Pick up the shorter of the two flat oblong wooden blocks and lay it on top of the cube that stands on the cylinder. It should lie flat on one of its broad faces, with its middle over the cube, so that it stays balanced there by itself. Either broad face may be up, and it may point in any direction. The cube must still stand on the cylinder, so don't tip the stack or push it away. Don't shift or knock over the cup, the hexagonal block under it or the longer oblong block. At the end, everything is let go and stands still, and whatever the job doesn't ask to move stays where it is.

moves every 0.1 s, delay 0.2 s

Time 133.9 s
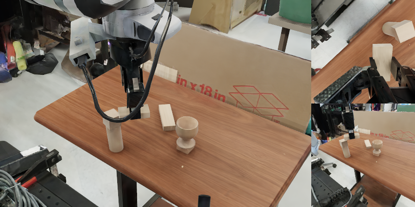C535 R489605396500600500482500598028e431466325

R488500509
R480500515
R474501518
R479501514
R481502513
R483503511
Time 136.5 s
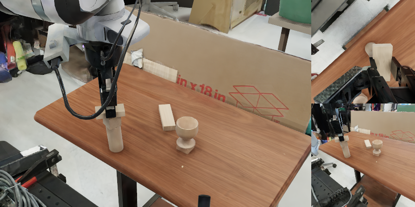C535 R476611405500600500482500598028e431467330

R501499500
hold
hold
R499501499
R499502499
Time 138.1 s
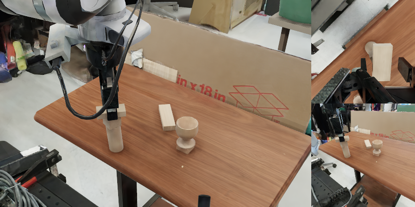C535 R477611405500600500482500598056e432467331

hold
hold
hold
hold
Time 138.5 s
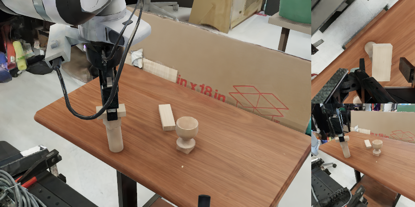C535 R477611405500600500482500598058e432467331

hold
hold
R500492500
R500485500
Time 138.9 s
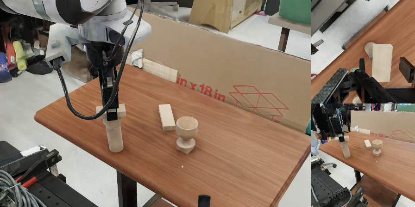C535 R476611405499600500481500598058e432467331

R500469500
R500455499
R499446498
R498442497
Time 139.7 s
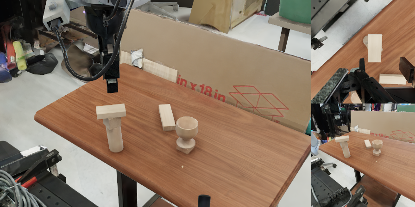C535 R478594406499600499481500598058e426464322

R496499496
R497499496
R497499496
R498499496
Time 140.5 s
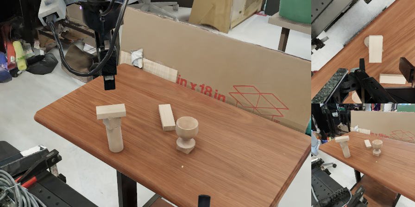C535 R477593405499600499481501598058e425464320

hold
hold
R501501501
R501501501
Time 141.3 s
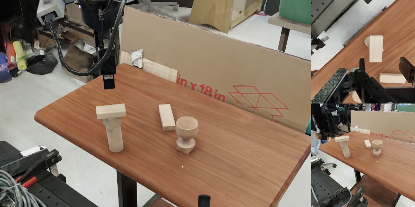C535 R476592405499600500481500598058e424463319

hold
hold
hold
hold
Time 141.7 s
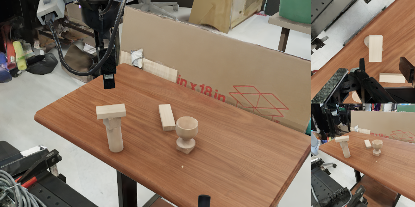C535 R476592405499600500481500598058e424463319

hold
hold
hold
hold
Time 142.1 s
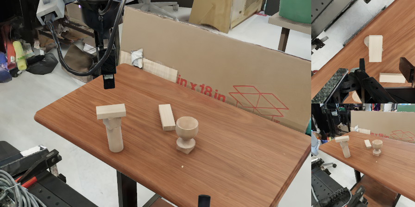C535 R476592405499600500481500598058e424463319

done
